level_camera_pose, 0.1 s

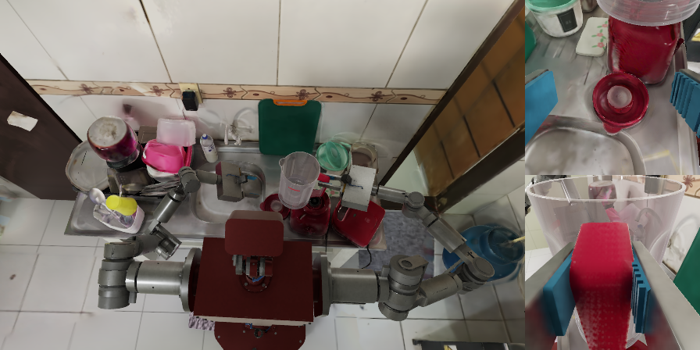R 208 975 490, -92 21 34, 35 0 94, 26. L -41 1140 543, 79 60 11, 13 1 -99, 73. Camera 1508, -1 89 46, 100 1 0
R552744373408521534535500594026 L490785386579560511513501401073

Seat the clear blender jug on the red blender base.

R563744372409521534535501594000 L495790384584552513515500401074
